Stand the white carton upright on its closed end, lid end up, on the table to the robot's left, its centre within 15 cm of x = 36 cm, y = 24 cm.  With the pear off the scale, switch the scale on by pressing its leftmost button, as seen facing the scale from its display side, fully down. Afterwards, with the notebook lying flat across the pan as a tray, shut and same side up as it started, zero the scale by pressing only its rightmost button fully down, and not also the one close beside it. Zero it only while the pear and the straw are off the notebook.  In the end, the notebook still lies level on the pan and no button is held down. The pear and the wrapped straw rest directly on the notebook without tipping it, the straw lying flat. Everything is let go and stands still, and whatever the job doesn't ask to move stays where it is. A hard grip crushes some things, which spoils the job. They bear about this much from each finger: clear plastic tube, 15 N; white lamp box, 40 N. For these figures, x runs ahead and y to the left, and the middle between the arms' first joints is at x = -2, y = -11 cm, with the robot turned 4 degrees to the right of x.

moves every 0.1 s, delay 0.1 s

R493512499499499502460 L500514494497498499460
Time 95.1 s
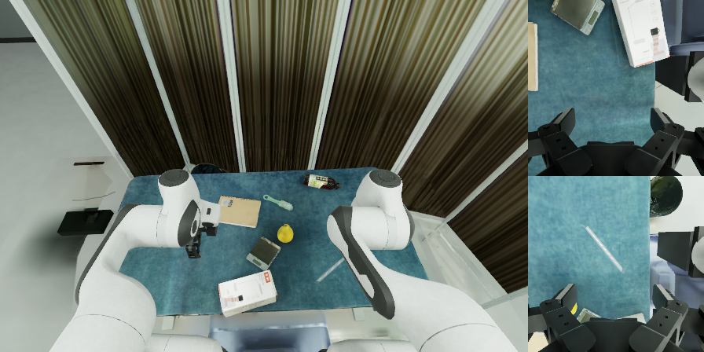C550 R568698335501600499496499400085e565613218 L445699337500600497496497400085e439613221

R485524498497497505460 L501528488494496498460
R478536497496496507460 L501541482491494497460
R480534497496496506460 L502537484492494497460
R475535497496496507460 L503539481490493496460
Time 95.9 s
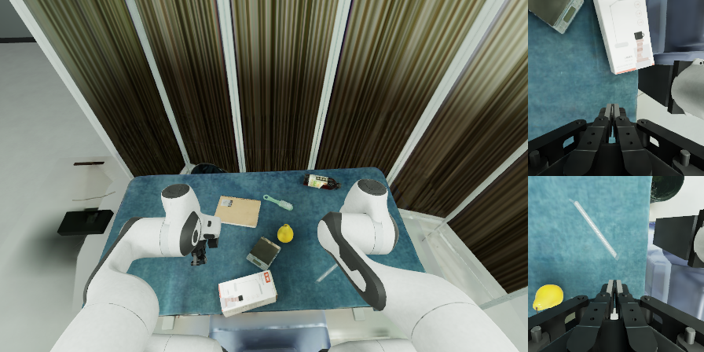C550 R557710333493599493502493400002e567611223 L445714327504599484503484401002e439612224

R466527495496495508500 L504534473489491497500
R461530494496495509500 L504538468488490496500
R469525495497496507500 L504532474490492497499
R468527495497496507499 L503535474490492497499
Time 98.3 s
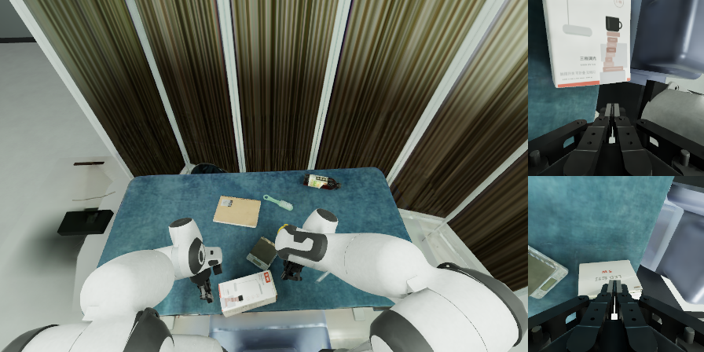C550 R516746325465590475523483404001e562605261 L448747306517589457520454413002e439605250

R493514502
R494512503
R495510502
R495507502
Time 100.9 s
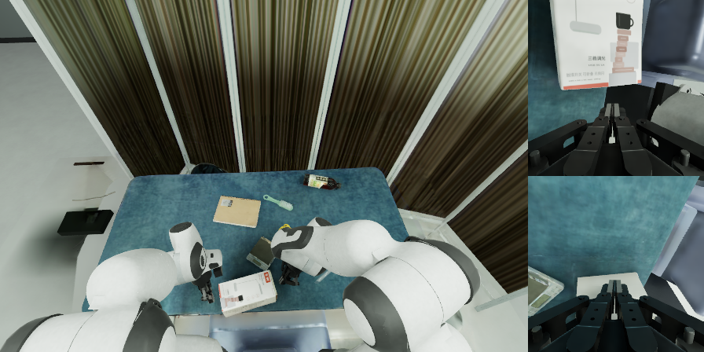C550 R514759324463589475524483404001e555608274 L448752307518590461521458412002e439605253

R481506499 L517513501496501500499
R479503499 L520509503497502500499
R479502498 L521507505497501500499
R482503498 L518507506497501501499
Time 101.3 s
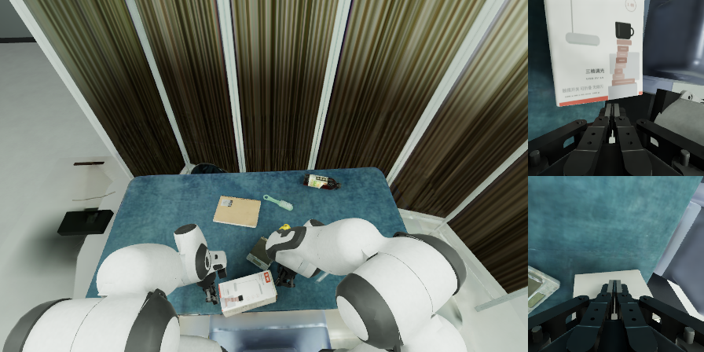C550 R510760323463589475525483405001e553609276 L452754307518590460519457412002e439605257

R485504498 L515508505497500501499
R486504496 L514508505497500501499
R485504495 L515508506497499501499
R484503495 L515507506497499501499
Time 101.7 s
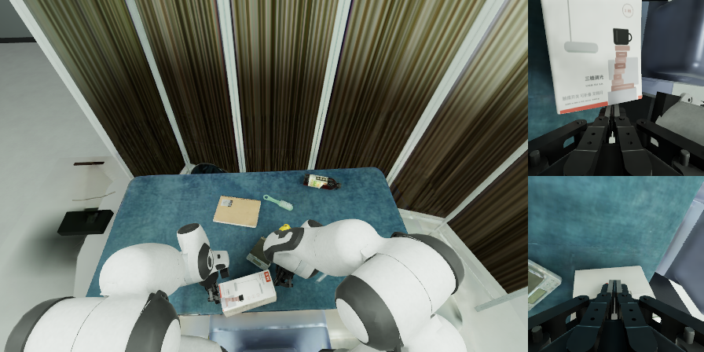C550 R509760324463590476525485404001e552609276 L454754307518590460519457412002e440605257

R484502495 L516506506497499501499
R478492496 L516501508497499499499
R472482496498502500499 L517497510497499497499
R467470503498503501499 L511492517498499494499
R461458508498502502499 L506487522499500491499
R459455507497502503499 L504486523499500490499
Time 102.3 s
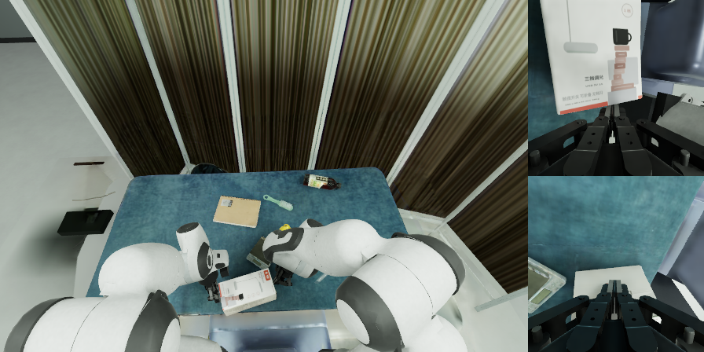C550 R508759326464590478522485404001e553609275 L453753308519590461518457412002e439605257

R454452508496501504499 L499486527499500489499
R451451508495501504499 L497487531499501488499
R451454507494501504499 L497488533499501488499
R449457508494501504499 L496491536499501488499
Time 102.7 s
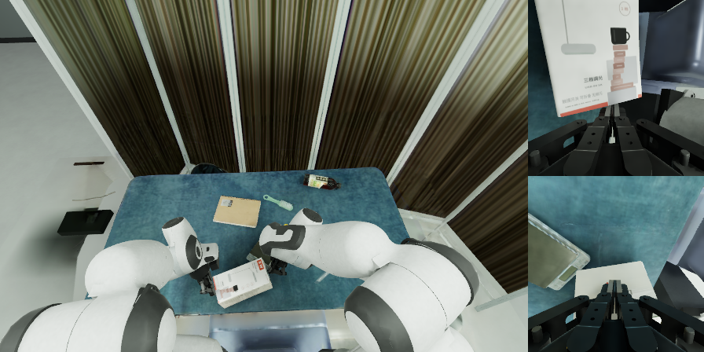C550 R503749334462591482519488403001e555607271 L448750314528589463516458411002e438605258

R447459509494501504499 L496495538499502488499
R449464507494500504499 L499498536498502488499
R447467508494500503499 L499501537497502487499
R445470509494500503499 L498504538497501487499
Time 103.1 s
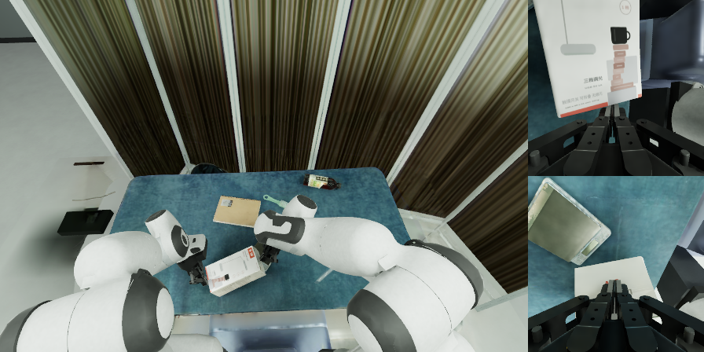C550 R495740342458589483516489402001e555607270 L441747322535588467511461409002e436605262

R446475507494500502499 L500505536496501487499
R444479509494500502499 L499507536497501486499
R442484510494500501499 L499509537497502485499
R445490509494499500499 L501509534497502486499
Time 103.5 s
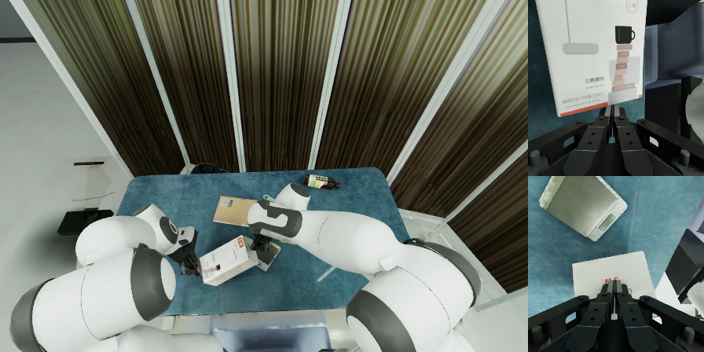C550 R486730349454588485514491401001e555607271 L434748331543585469508463408002e434607273

R441495507495500500499 L500513532497502484499
R438499505495500501499 L500517530498502482499
R439502496496501501499 L502523521498502480499
R440505489497501501499 L503527514498502479499
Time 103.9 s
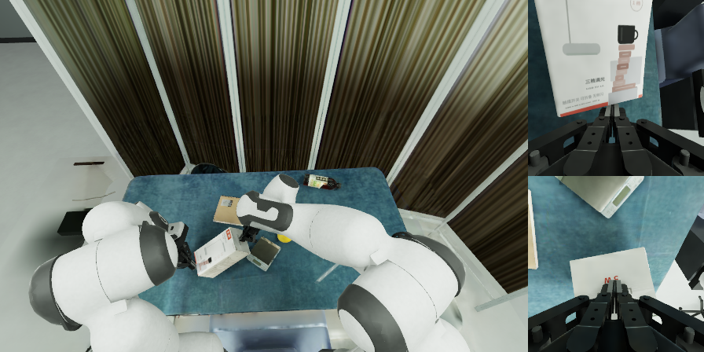C550 R475725355452587487513492401001e552608274 L427751338551581471503465406002e431611286

R444507484497502502499 L506529508498502479499
R449509482498502502499 L508528505498502480499
R460511484497502501499 L512519506498501483499
R468511487497502500499 L512516506498501486499
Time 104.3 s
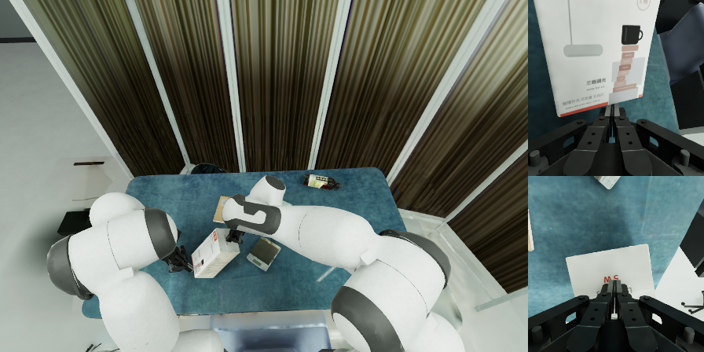C550 R463723352450586488512493401001e549609275 L422761338562573472497467406002e426617298

R475511491497502500499 L511512507499501487499
R479510493 L510510506499501488499
R482510495 L510508504498500490499
R486510495 L509508504498500492499
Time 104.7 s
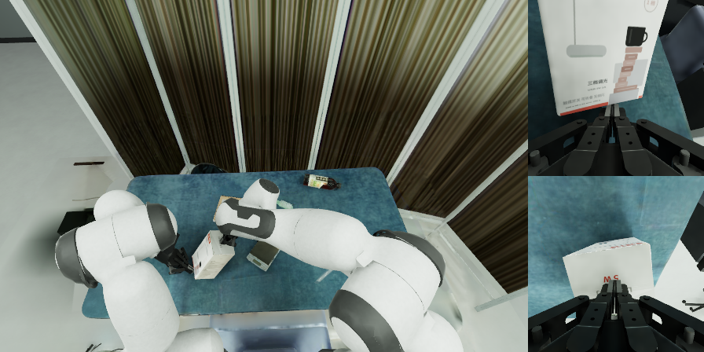C550 R458723350449585489511493401001e548610275 L422765339567569473494468405002e424622304

R489509496 L509509503498500493499
R492508497 L508510503498500493499
R493508497 L507512503498500494499
R494508497 L505515503497500495499
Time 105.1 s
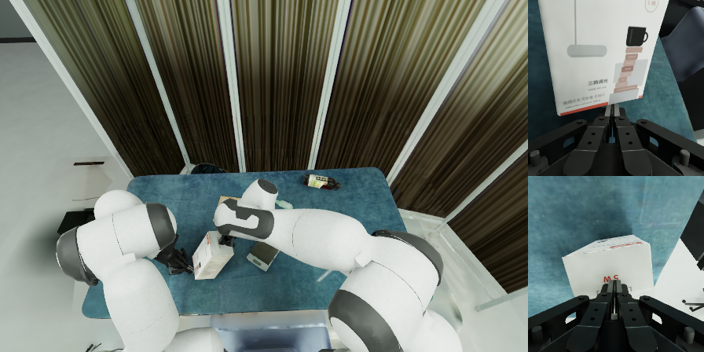C550 R457723350449585488511493401001e547610275 L422766339568568473494469405002e423623306

R495508497 L505515503497500495499
R495508497 L504514503497500496499
R495508497 L504513502498500496499
R495508497 L503512501498500496499
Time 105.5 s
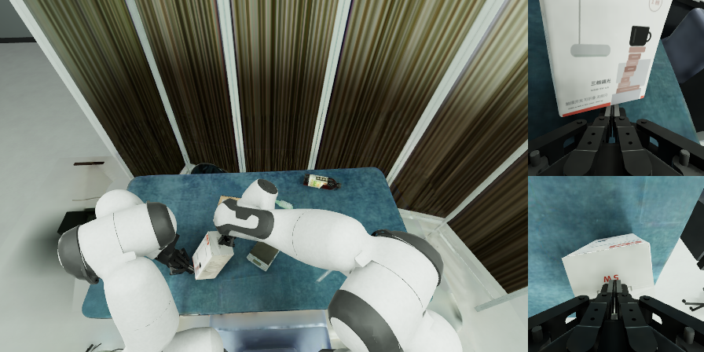C550 R457723350449585488511493401001e547610275 L423767339569567473493469405002e422624307

R495508498 L502511501498500496499
R496508498 L502511501498500496499
R496508498 L502510501498500497499
R497509499 L502509500498501498499
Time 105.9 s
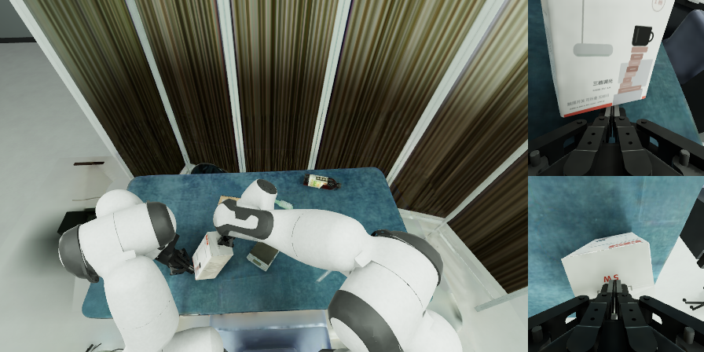C550 R457722350449585488510493401001e547610275 L423768340571565473493469405002e422625308

R498509499 L500506499
R499509500 L498503499
R500510500 L497500498
R500510501 L497498498
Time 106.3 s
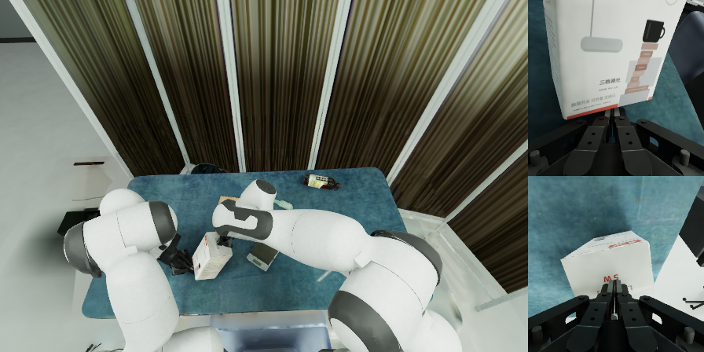C550 R456722349449585488510492401001e547610275 L424770340572564471491467406002e421628311

R501510501 L497497498
R501510500 L498497498
R501510500 L498497498
R501510500 L499497498
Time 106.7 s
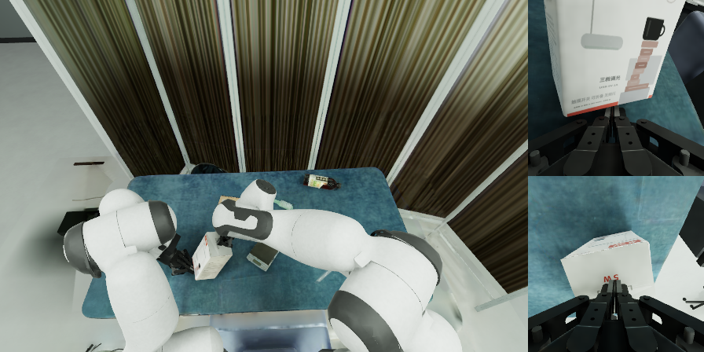C550 R456722349449585488510492401001e547610275 L424770340572564472492467406002e420628311

R501510500 L499497498
R501510500 L499497498
R501510500 L500497498
R501510500 L500497498
R501510500 L501497498
R501510500 L501497498
R501510500 L501498497
R501510500 L501499496
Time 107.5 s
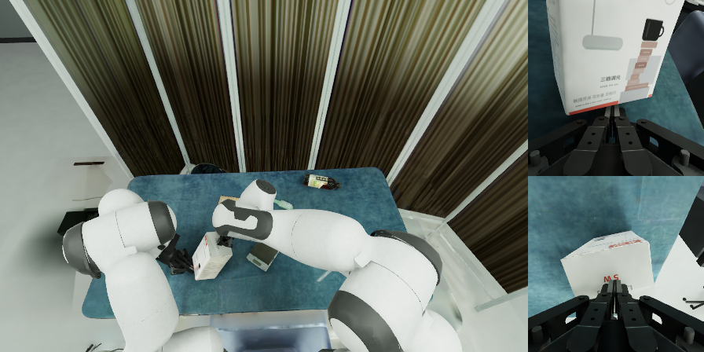C550 R456722349449585488510492401001e547610275 L423770341572564472492468406002e420628310

R501510500 L501500496
R501510500 L501500497
R501510500
R501510500
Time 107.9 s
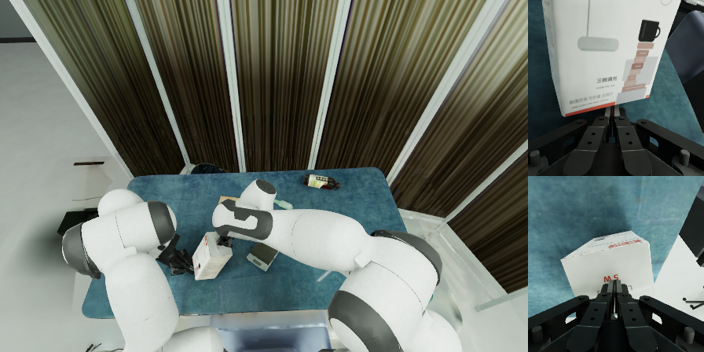C550 R456722349449585488510492401001e547610275 L423769340572564471491467406002e421627310

R501510500
R501510500
R497508499 L488501498504495501540
R494507498 L477501495509490502540
R488506496500500500499 L467500493514486503540
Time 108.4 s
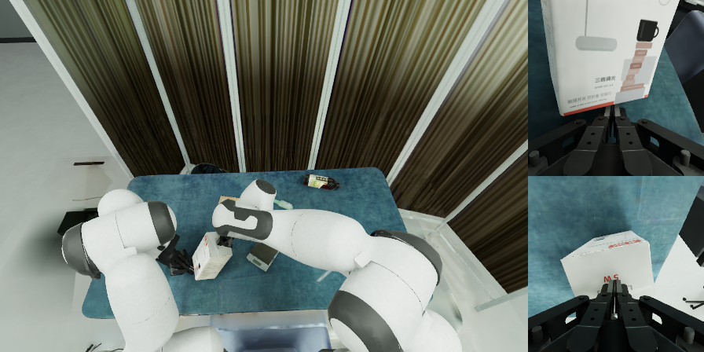C550 R456722349449585488510492401001e547610275 L422770339571565472492468406009e420627309

R483506495501501501499 L463498494517482503540
R475505493 L463499496519481504533
R469505491503501501499 L467499498519480503521
R465505490503501501499 L476498500519481503510
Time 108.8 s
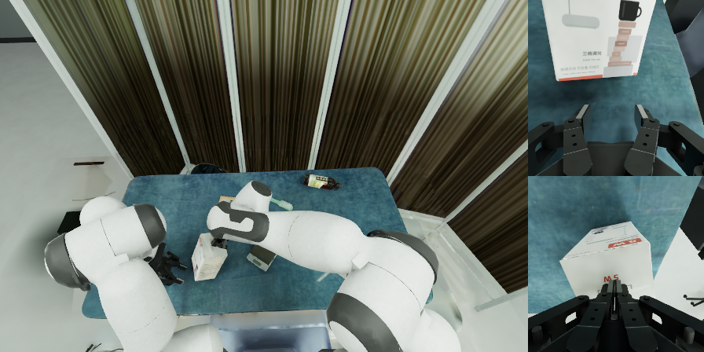C550 R450721347447584489510493401001e546610275 L412769336571570492507481402055e417623303

R465505490503502502499 L483498502518482503500
R468506492503502502499 L488496503513487503500
R472506493503501501499 L491494503508492502500
R479505496 L493491505505495501500
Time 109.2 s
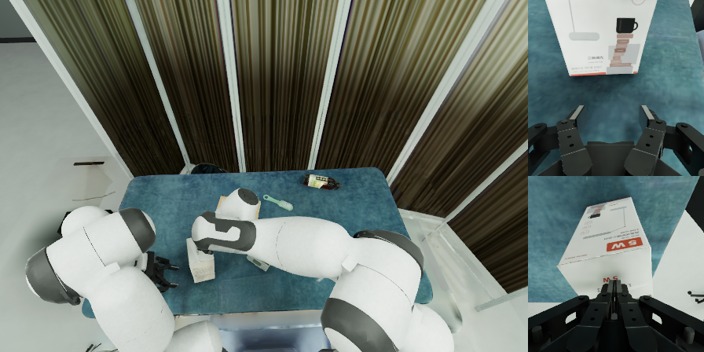C550 R438720343444583492509497400001e543611275 L406769334569572512521496402060e415620297

R483503497502501501499 L493490507504496501500
R489495500 L494488506503496501500
R492488499 L494485504503496500500
R495482500 L495485503502497500500
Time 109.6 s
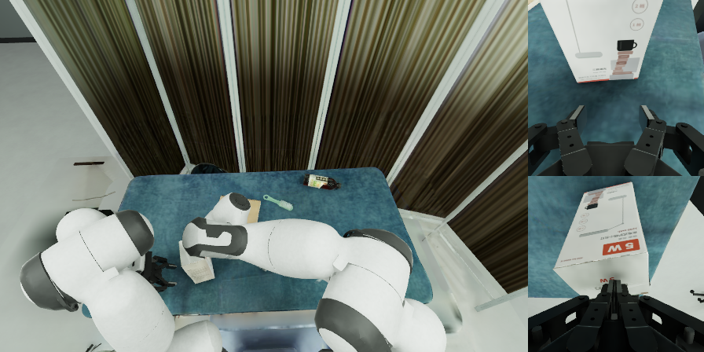C550 R432720341443582494508498400001e540612276 L405766335568572514522498403060e416618294

R498477502 L496486502501497500500
R501474504 L498488501
R504474503 L498490501
R506474502 L498492500
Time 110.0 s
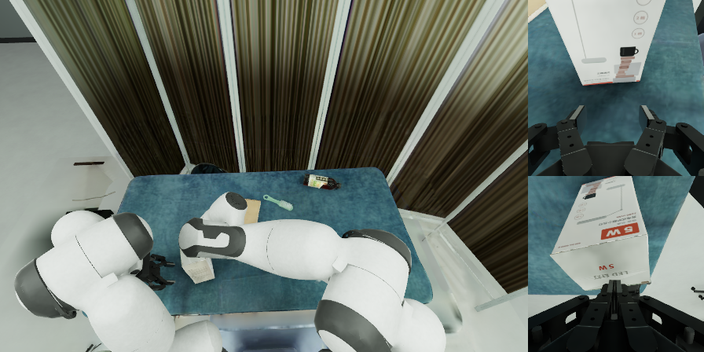C550 R429718341442581494507498400001e540612276 L405763335567572517523501403060e417616291

R508475500 L498493500
R510475500 L498493500
R511475500 L498493500
R511476501 L498494500
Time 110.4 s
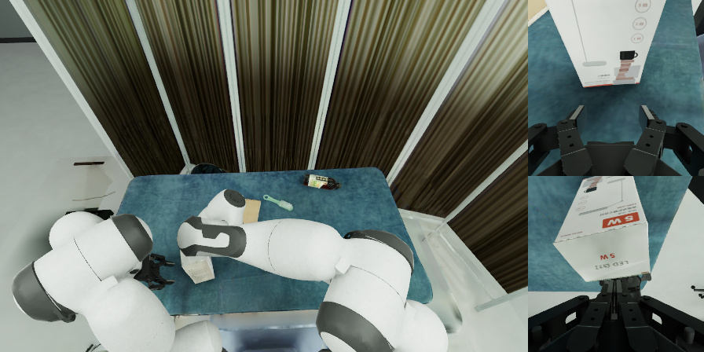C550 R428714341442581494507498400001e540612275 L405761335567573517524501403060e418615290

R511479501 L498495500
R512483501 L498496500
R512485501 L498496500
R512486501 L498497500
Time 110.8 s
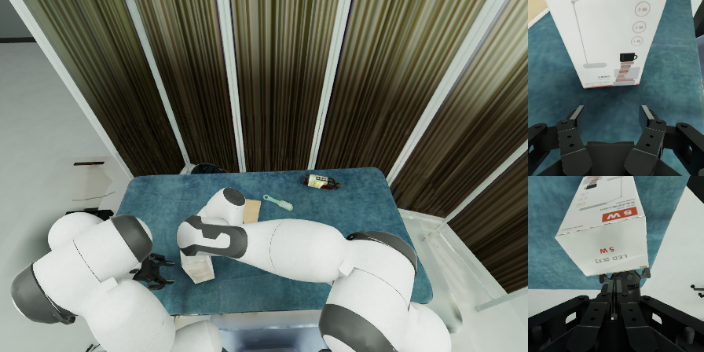C550 R428712341442581494508498400001e541611274 L405760335567572517524500403060e418615289

R511487501 L498498501
R509491500 L498499500
R507497498
R505502498
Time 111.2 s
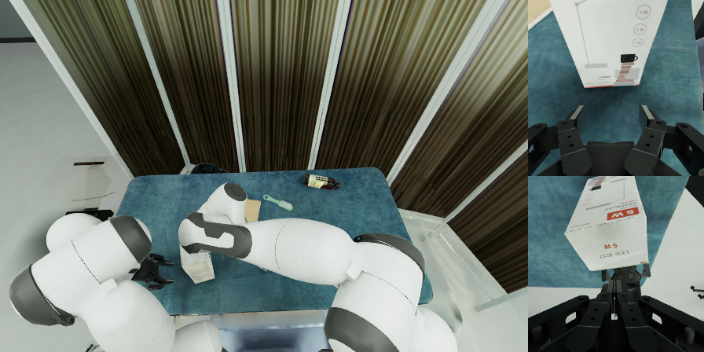C550 R430708342442582494508499400001e543610273 L404760335567572517525500403060e418614289

R504505498
R502504499
L501500502
hold
